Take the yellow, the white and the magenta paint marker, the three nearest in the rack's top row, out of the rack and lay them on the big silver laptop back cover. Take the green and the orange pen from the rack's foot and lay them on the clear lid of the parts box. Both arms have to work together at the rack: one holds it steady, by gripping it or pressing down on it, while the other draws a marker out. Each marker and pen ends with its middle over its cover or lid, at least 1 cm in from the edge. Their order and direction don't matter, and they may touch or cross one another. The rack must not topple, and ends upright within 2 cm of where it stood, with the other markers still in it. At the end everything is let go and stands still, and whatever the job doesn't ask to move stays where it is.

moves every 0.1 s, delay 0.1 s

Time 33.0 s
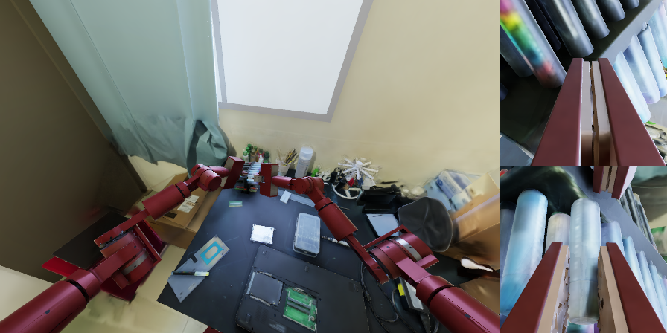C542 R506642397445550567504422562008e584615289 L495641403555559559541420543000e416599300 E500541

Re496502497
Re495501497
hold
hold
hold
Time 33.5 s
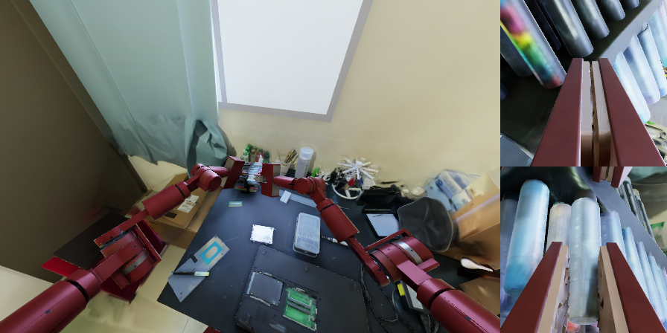C542 R507642397445551567504422562008e585616288 L495641403555559559541420543000e416599300 E500541

R511498497
R521495492
R529494490
R532494489
R534494488
R533494488e518511486
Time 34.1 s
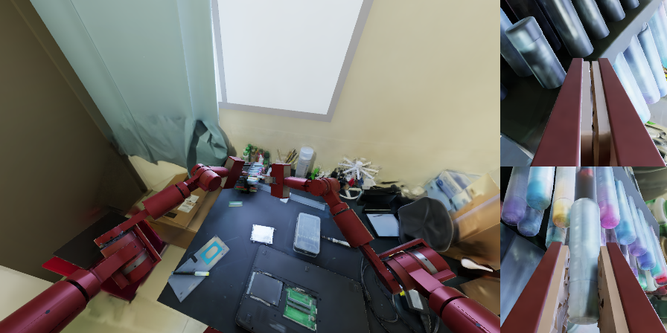C542 R519638392445550567503422562008e594621284 L495641403555559559541419543000e416599300 E500541

R533492486e517511486
R532490484
R513484471497500501500
R492477459495500502500
R474487454488499506500
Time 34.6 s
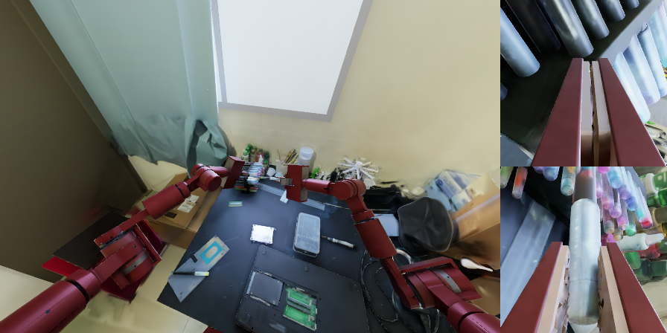C542 R531631381445552566505424564008e602625277 L495641403555559559541419543000e416599300 E500541

R464501453481499509500
R460509453481499509500
R458513453482499509500
R459517453484499508500
R459518453486499507500
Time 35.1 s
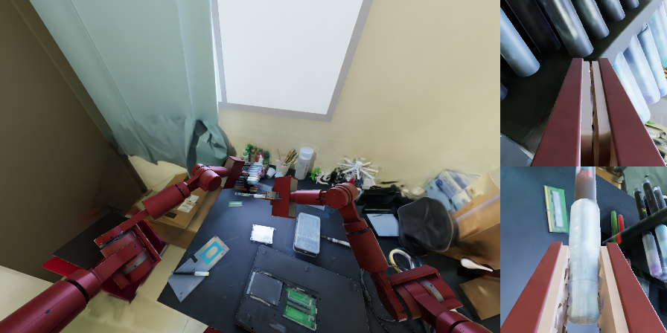C542 R509634354434560546515451586008e590629270 L495641403555559559541419543000e416599300 E500541

R459519453487499506500
R459519453487499506500
R459519453487499506500
R459519453488500506500
R459518453488500506500
